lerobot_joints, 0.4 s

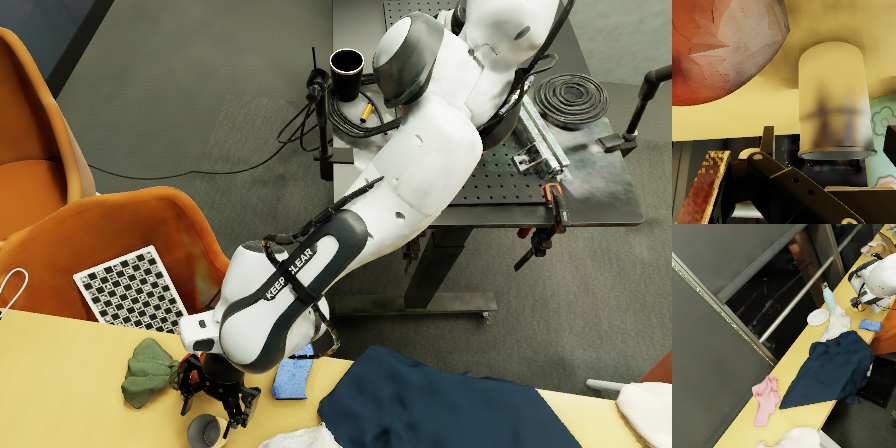R joints -14 94 -37 -49 137 160 -103, 689 -491 74, 70 -32 -64, 41 91 -1, 82. Camera 717 -258 899, -46 -2 -89, -3 100 -1
{"j1.pos": -14.2, "j2.pos": 94.2, "j3.pos": -36.7, "j4.pos": -48.5, "j5.pos": 137.0, "j6.pos": 160.2, "j7.pos": -103.0, "grip.pos": 92}

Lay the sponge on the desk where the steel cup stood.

{"j1.pos": -11.6, "j2.pos": 80.0, "j3.pos": -31.9, "j4.pos": -68.3, "j5.pos": 141.9, "j6.pos": 155.2, "j7.pos": -116.9, "grip.pos": 93}
